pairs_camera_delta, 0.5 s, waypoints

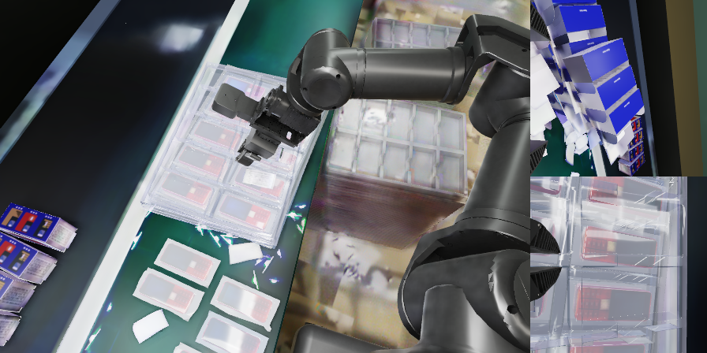R -50 -48 786, -42 30 86, 27 -86 43, 13. L -203 546 166, -69 -14 71, 54 -76 37, 94. Camera 766, 0 -45 -89

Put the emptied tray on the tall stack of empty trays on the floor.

R: position x=+18 y=-23 z=-35 rotation rx=-0.3 ry=+1.4 rz=+1.3 grip=-13
